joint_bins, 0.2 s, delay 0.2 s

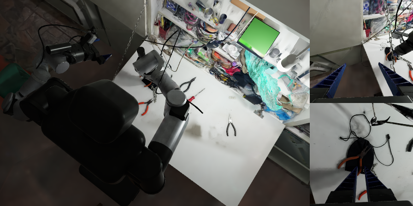R joints -84 -9 80 -59 -73 73 -27, 378 53 29, 11 0 -99, 14 -99 2, 23. L joints 25 36 27 -142 56 59 97, 340 319 197, 78 -22 -59, -27 -96 -1, 103. Camera 60 -203 1276, 17 13 -98, 58 -81 0

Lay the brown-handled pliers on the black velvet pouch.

118 117 121 107 122 141 137 147 128 128 128 128 128 128 128 255
